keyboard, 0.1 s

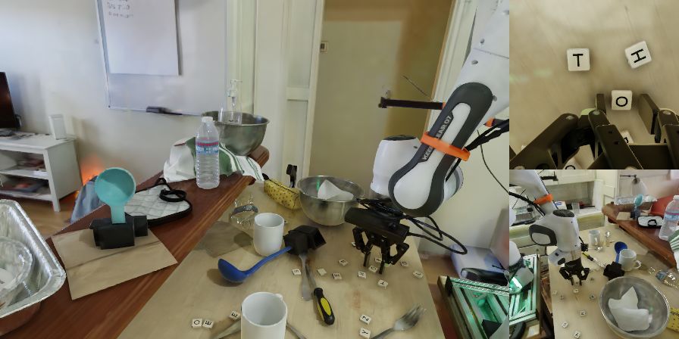R 333 515 694, 0 100 0, -74 0 67, 38. Camera 527, 1 35 94, 100 -4 0

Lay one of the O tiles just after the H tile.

> f1 e1 x1
